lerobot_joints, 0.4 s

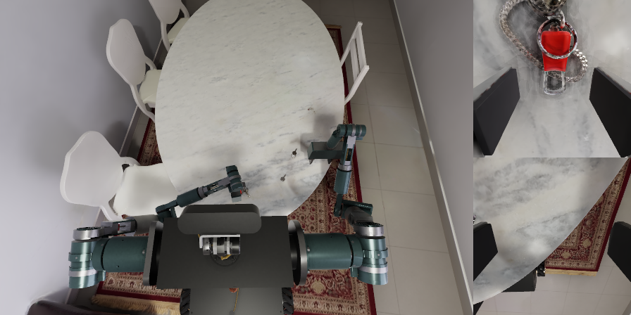R joints -70 73 100 -113 16 134 -3, 427 -425 145, 1 -2 -100, -2 -100 2, 80. L joints -106 -110 161 -86 -8 109 6, 318 -11 36, 1 -1 -100, -98 -17 -1, 50. Camera -47 -39 1204, 43 1 -90, -1 -100 -2
{"right_j1.pos": -70.5, "right_j2.pos": 72.7, "right_j3.pos": 100.3, "right_j4.pos": -112.6, "right_j5.pos": 16.3, "right_j6.pos": 133.7, "right_j7.pos": -3.3, "right_grip.pos": 100, "left_j1.pos": -105.6, "left_j2.pos": -109.9, "left_j3.pos": 160.5, "left_j4.pos": -86.0, "left_j5.pos": -8.4, "left_j6.pos": 109.2, "left_j7.pos": 5.5, "left_grip.pos": 62}

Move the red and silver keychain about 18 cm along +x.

{"right_j1.pos": -70.5, "right_j2.pos": 72.7, "right_j3.pos": 100.3, "right_j4.pos": -112.6, "right_j5.pos": 16.3, "right_j6.pos": 133.7, "right_j7.pos": -3.3, "right_grip.pos": 100, "left_j1.pos": -105.5, "left_j2.pos": -109.9, "left_j3.pos": 160.6, "left_j4.pos": -85.4, "left_j5.pos": -8.4, "left_j6.pos": 108.6, "left_j7.pos": 5.6, "left_grip.pos": 61}
